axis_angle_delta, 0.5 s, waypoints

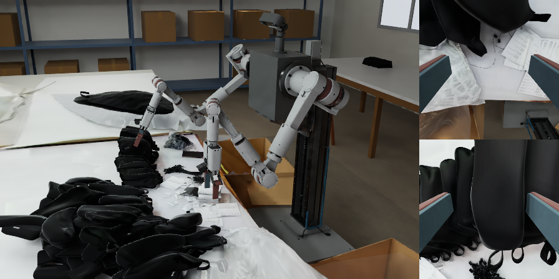R 615 -285 152, 40 -14 -90, -31 -95 0, 75. L 472 397 177, 2 -1 -100, -1 -100 1, 78. Camera 946 1676 884, -32 -88 -34, -94 34 0

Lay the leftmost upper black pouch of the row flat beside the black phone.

right position: 0.0 1.1 -0.6; rotation: 0.84 -0.27 0.47 0.1; gripper: 5.7
left position: 0.0 0.0 0.0
